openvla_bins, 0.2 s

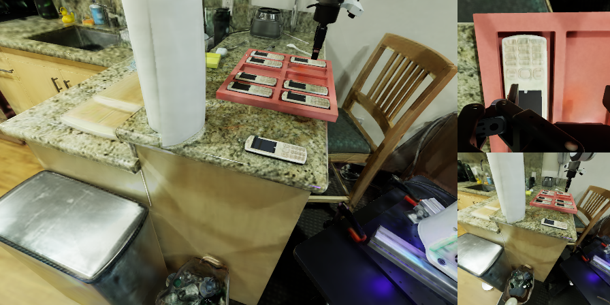R 319 -361 843, -4 73 69, -32 64 -70, 88. Camera 335, 6 -75 -66

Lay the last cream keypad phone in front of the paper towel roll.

131 132 142 128 128 128 254
